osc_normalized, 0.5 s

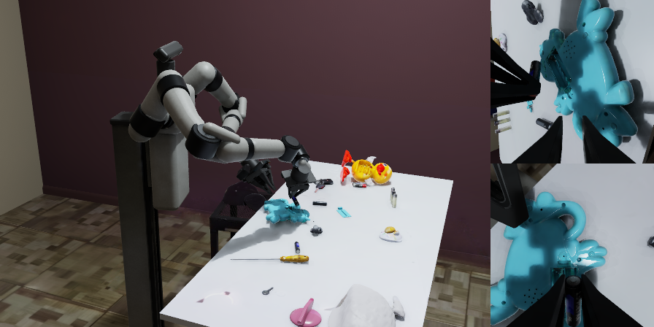R 460 -36 73, -24 38 -90, 85 53 0, 13. L 384 -8 74, 68 -35 -65, -67 6 -74, 17. Base. Camera 594 -1749 807, -16 93 -34, 99 17 0

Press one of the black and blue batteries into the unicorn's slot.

[0.000, 0.000, 0.000, 0.003, 0.003, -0.005, 0.82, 0.006, -0.020, -0.037, 0.010, 0.002, 0.001, 1.00, 0.000, 0.000, 0.000]
